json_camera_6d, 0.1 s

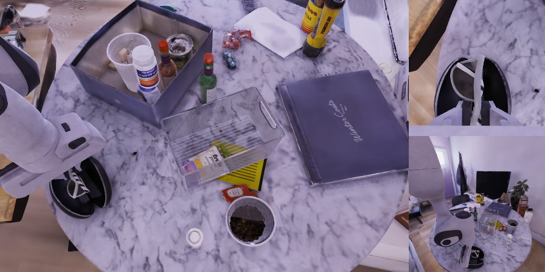R -302 80 611, 1 46 89, 79 -55 28, 11. Camera 670, 0 -45 -89
{"arm": {"position": [-0.302, 0.080, 0.611], "rotation": [-0.612, -0.700, 0.368, 0.791, -0.546, 0.276], "gripper": 0.011}}

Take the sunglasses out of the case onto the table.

{"arm": {"position": [-0.305, 0.067, 0.595], "rotation": [-0.609, -0.707, 0.360, 0.793, -0.543, 0.277], "gripper": 0.009}}
